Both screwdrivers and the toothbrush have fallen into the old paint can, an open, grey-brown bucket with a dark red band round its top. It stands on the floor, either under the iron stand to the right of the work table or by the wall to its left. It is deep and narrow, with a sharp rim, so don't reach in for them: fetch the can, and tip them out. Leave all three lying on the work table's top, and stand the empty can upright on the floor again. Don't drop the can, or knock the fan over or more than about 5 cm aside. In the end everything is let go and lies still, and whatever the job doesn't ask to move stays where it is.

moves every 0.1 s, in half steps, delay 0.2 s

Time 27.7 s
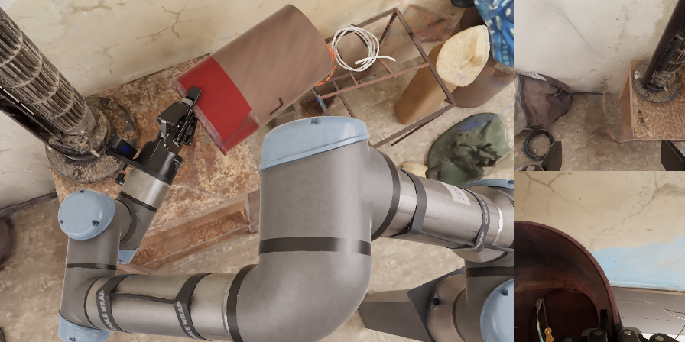C575 R471709347542490590484401497007 L380637259481588543592501539087

R456510472518500476493
R465508477517500480493
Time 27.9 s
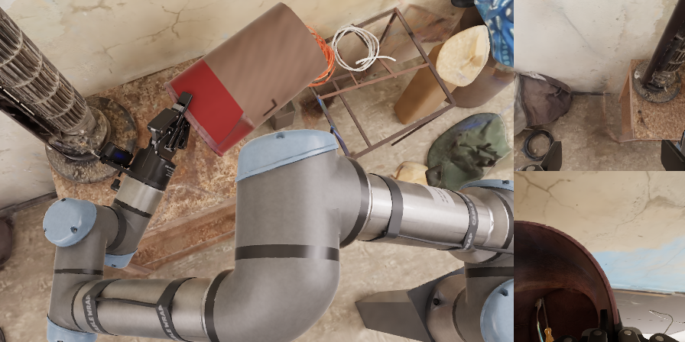C575 R468710345541483590477403492007 L380637259481588543592501539087

R471506479514500481493
R477506480513500483493
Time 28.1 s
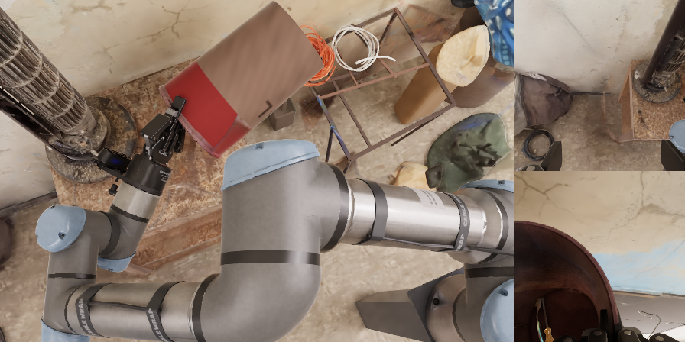C575 R465710344540477589472405488007 L380637259481588543592501539087

R479506481512500483493
R482506484511500485493
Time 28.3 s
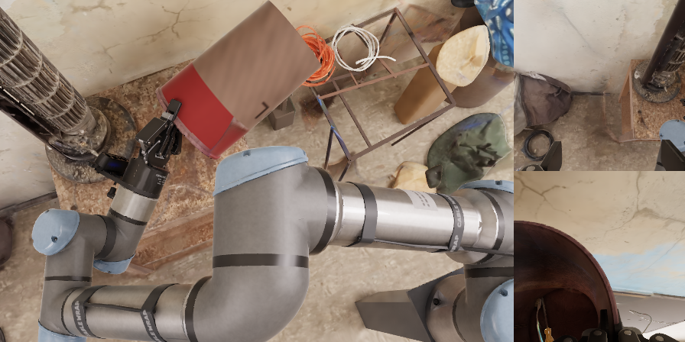C575 R463711342539473588469406485007 L380637259481588543592501539087

R484506485511500485493
R489506488511500485493
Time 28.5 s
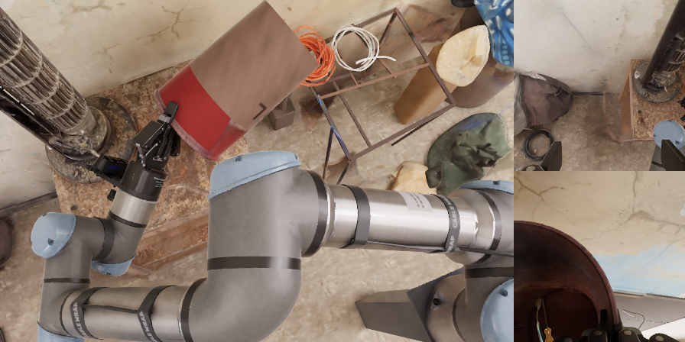C575 R462711341538470587466408483007 L380637259481588543592501539087

R493506489513500485493
R499508491513500485493
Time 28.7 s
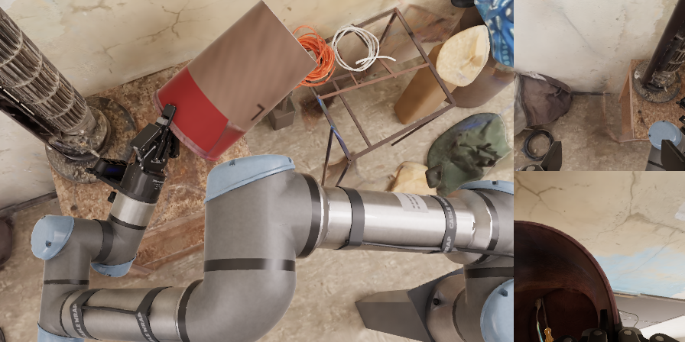C575 R461711340537466587463409481007 L380637259481588543592501539087

R502508492511500485493
R504506495509500490493
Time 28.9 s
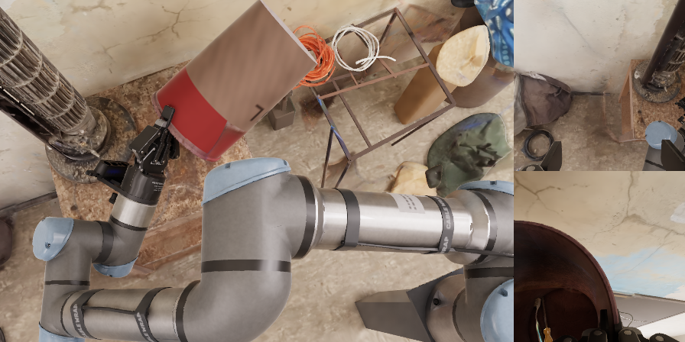C575 R460712340536463586460411479007 L380637259481588543592501539087

R503504497506500494493
hold
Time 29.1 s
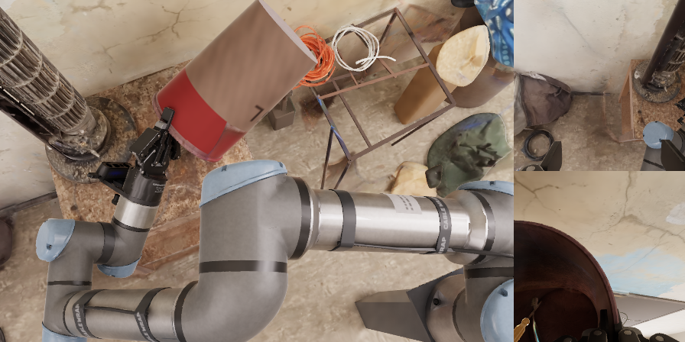C575 R460712339534460585457413476007 L380637259481588543592501539087

hold
hold
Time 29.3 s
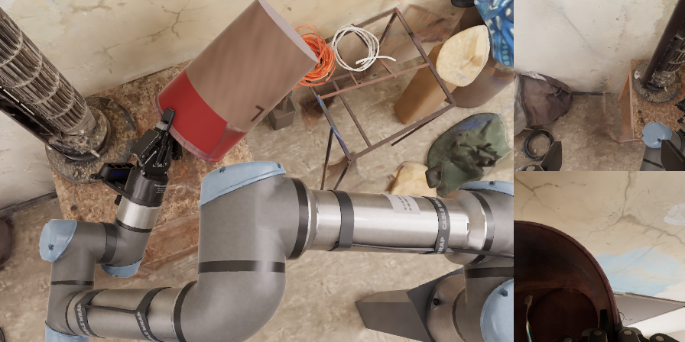C575 R461713339534458584456414475007 L380637259481588543592501539087

hold
hold
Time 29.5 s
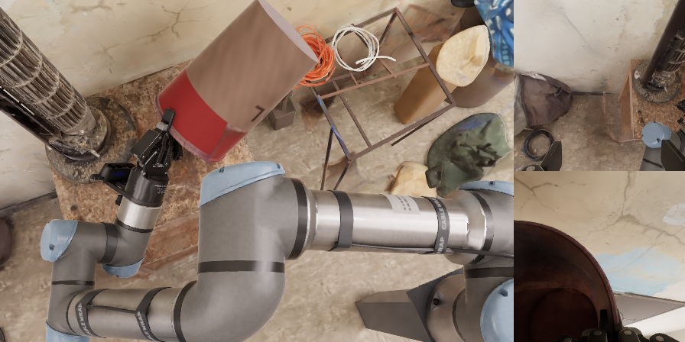C575 R461713339533458584456414475007 L380637259481588543592501539087

hold
hold
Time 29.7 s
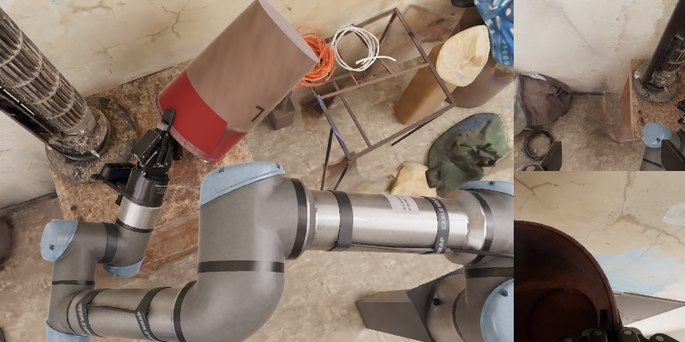C575 R461713339533457584455414474007 L380637259481588543592501539087

hold
hold
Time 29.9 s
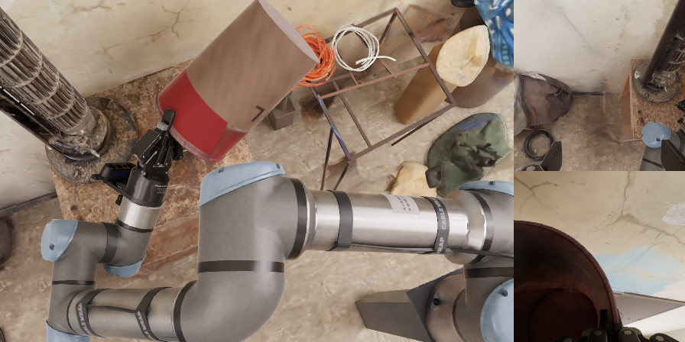C575 R461713339533457584455414474007 L380637259481588543592501539087

hold
hold
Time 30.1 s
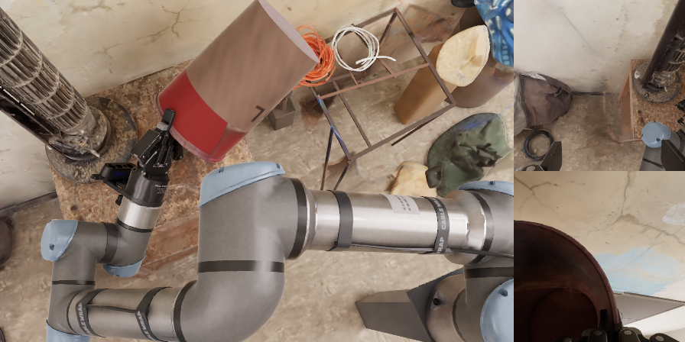C575 R461713339533457584455414474007 L380637259481588543592501539087

hold
R519488508498500501493
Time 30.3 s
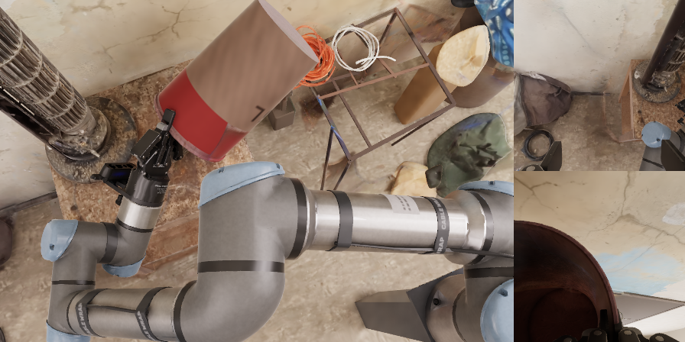C575 R461713339533457584455414474007 L380637259481588543592501539087

R537476516495500503493
R573454527491502510493
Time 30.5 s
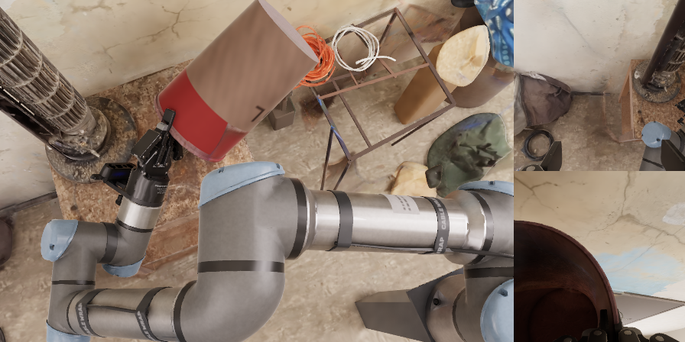C575 R461713339533457584455414474007 L380637259481588543592501539087

R604438536487502515493
R629444529477506528493
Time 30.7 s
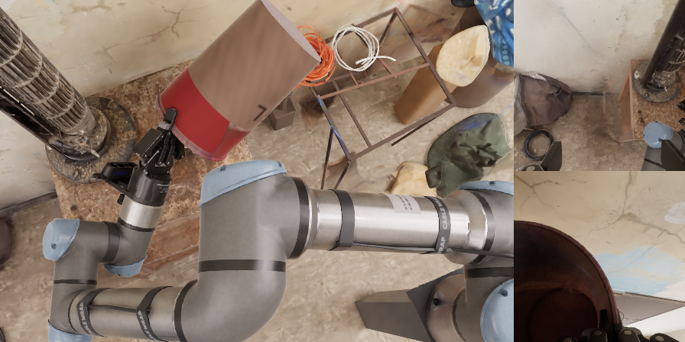C575 R463712340534458584456414475007 L380637259481588543592501539087

R647454520467508540493
R651472506460510550493
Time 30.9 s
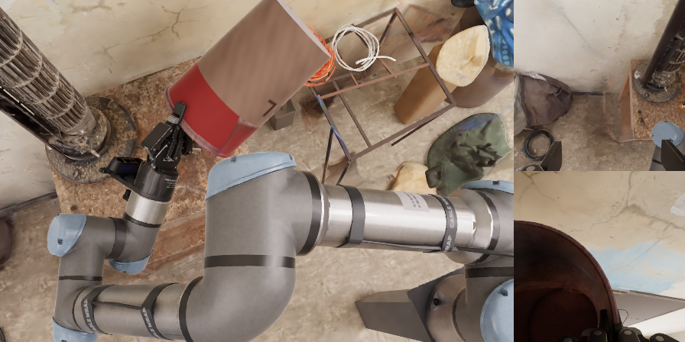C575 R468709342535462585458412478007 L380637259481588543592501539087

R651484498454512555493
R651494492448512559493
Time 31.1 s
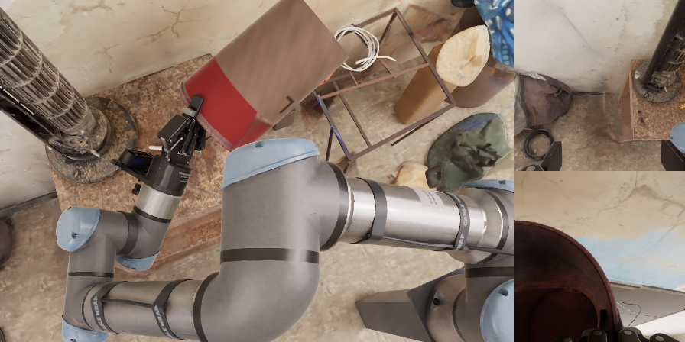C575 R477706343540470587465408484007 L380637259481588543592501539087

R650500487446512561493
R657504485440512565493
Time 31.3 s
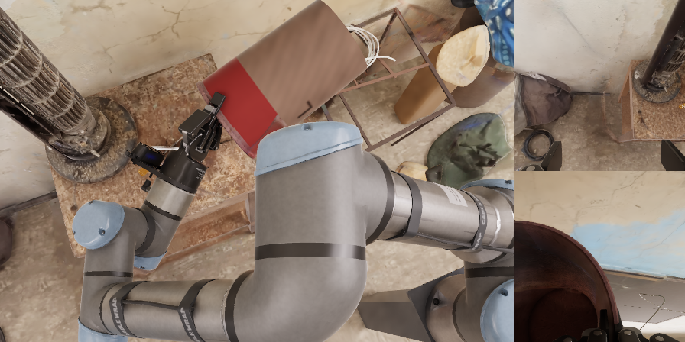C575 R486704343545483588475403494007 L380637259481588543592501539087

R662508483437510569493
R671514481432508571493
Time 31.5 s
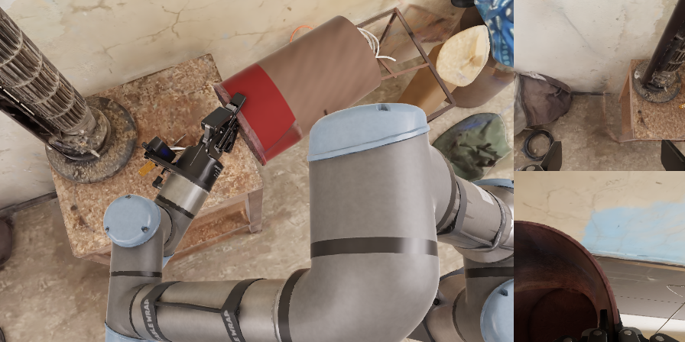C575 R496704343549498587488401505007 L380637259481588543592501539087

R677518481430506573493
R679526482427504574493
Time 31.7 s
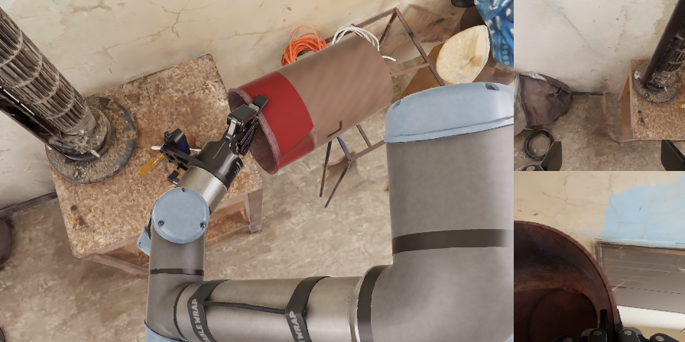C575 R505704342550517585502402518007 L380637259481588543592501539087

R681532482425502575493
R680544486425500575493
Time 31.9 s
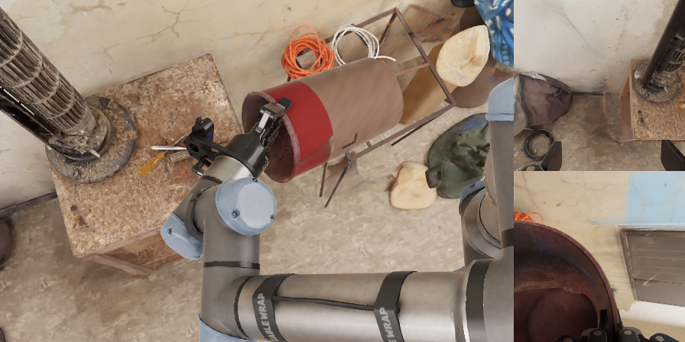C575 R516705341548536580517407532007 L380637259481588543592501539087

R679552488423498575493
R680572494423496575493
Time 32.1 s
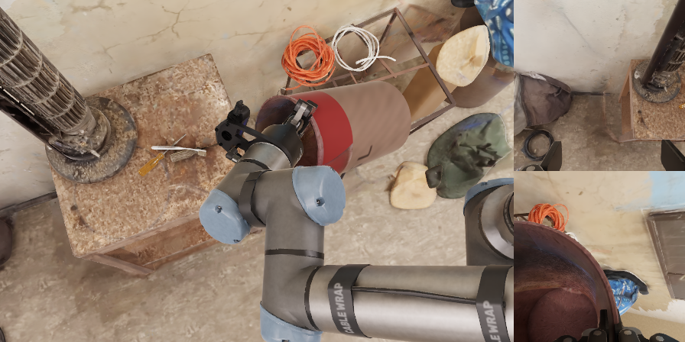C575 R528707340542555572532417546007 L380637259481588543592501539087

R679588496423494575493
R676614499428492572493
